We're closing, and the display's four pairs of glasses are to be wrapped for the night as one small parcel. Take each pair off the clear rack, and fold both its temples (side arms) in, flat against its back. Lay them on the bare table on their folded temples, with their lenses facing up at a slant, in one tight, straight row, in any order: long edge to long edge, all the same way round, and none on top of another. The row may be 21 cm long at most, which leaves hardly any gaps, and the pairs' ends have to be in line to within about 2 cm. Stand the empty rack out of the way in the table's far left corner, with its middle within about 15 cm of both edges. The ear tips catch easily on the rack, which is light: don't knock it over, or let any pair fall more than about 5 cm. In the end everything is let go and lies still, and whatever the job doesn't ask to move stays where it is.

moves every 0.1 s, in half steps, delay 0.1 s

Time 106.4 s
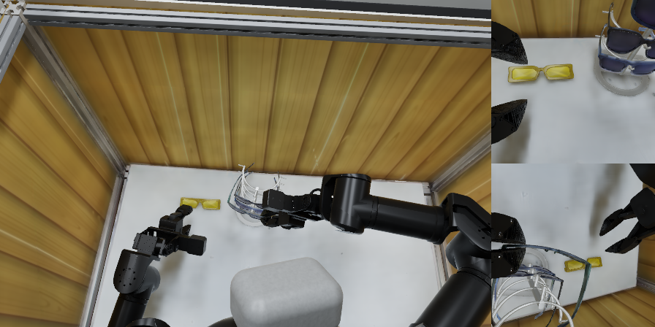C563 R512762340449584517512487598004e616683297 L455789349528579554488559420048e419741229

R487500480 L509484482510506498505
R484498476496502503497 L508482476510506496500
R484498474 L508482476510504496500
R486500476496502503497 L506482477510504498500
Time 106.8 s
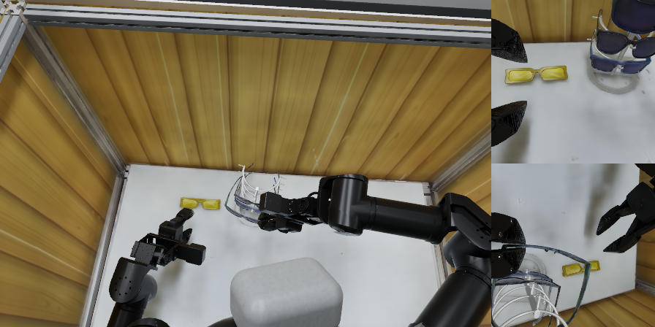C563 R510762337449584517514489598004e615683298 L457786345531575558487564425053e418739223

R486500476 L510484476510506498500
R486500478498502500497 L507486481508504499500
R484500478494502503497 L507486481508504499500
R482500478492500503497 L511482480510504498500
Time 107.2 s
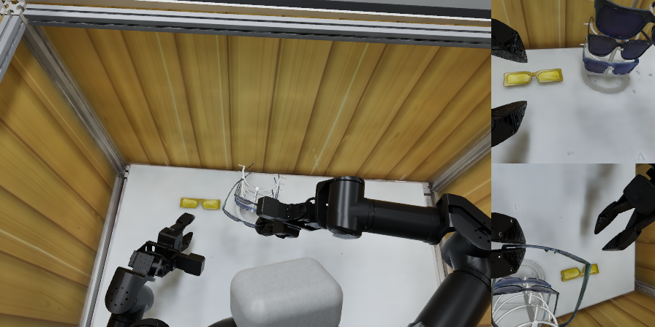C563 R508762333448584516516491598004e615684298 L458783341534571562485569429053e417736216

R485502480490502504497 L510484476512506498500
R485502480492502503497 L510484476512506496500
R485504480492502503497 L508486476510504496500
R485504482492502503497 L509486480508504499500
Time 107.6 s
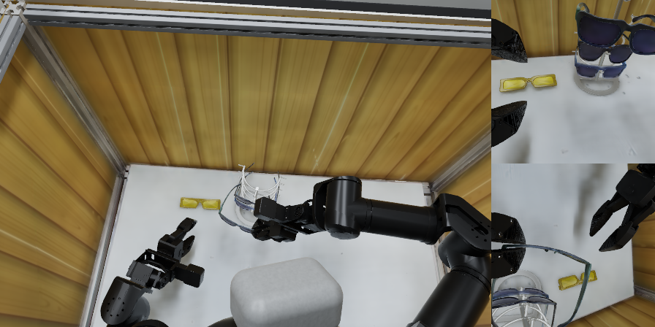C563 R505762330446584512518497598004e614686299 L461779337538565566484575436053e416733210

R485506484488500504497 L511486480510504498500
R484506486485500504497 L511482480512506498500
R481506485483502507497 L510484476510506496500
R481506485485502506497 L511484478510504498500
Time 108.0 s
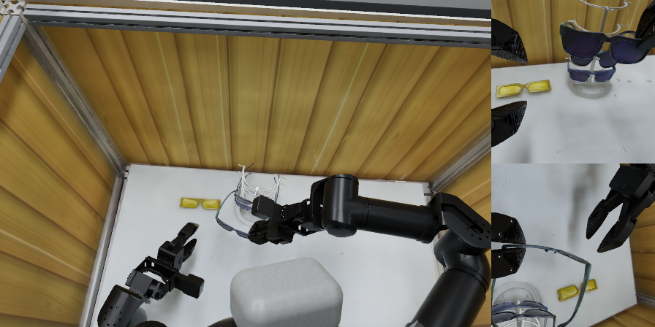C563 R502763327444583505518506598004e612687300 L463776333541559569483580442053e416729205

R486508488486500504497 L507488483508504499500
R484506490486500504497 L510488484508504497500
R485508492486500504497 L508488487508504497500
R486508490485500506497 L510490484508504499500
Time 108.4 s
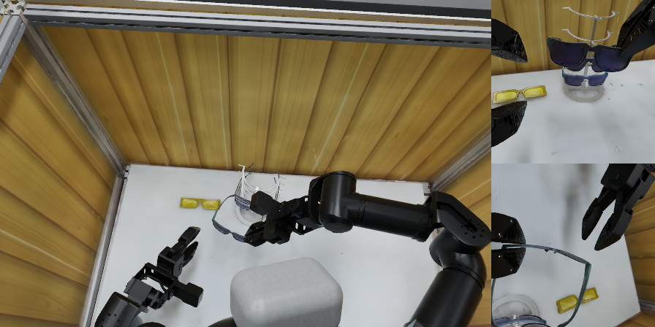C563 R499764325442581498519516597004e611689300 L465773330544554571483583447053e416726201

R489508492487500506497 L508490487508502499500
R491510491488500504497 L508490487506502499500
R489508492488498502497 L508492489506504499500
R493506493492498501497 L505494493
